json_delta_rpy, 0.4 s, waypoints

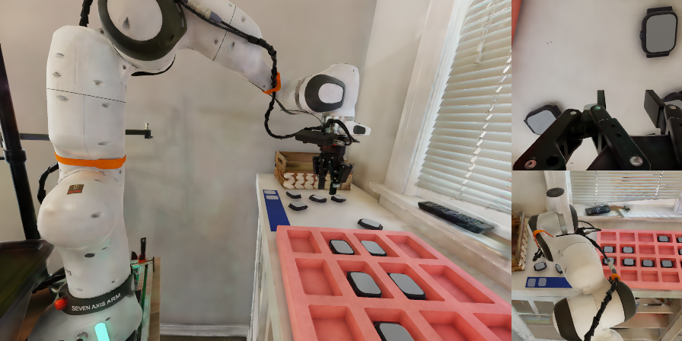R 596 -12 84, 2 -1 -100, -3 100 -1, 45. Camera 150 -474 286, 39 89 -26, 92 -38 7

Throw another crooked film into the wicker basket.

{"arm": {"position": {"x": 39.7, "y": 59.3, "z": -6.8}, "rotation": {"roll": 0.5, "pitch": 1.2, "yaw": 2.2}}}
